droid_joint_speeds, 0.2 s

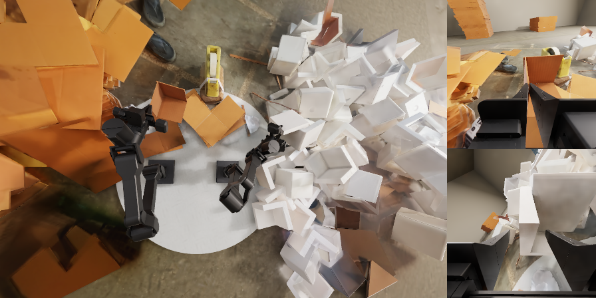R joints -45 63 15 39 4 49, 236 -454 217, 64 -75 -16, -58 -34 -74, 61. L joints 11 41 35 -17 20 11, 288 194 285, 92 -18 -35, -21 -98 -5, 1. Camera 71 -11 867, 9 -19 -98, 1 -98 19

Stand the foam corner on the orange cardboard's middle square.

[-0.03, 0.49, 0.24, 0.22, -0.03, 0.01, 0.40, 0.00, 0.00, 0.00, 0.00, 0.00, 0.00, 1.00]
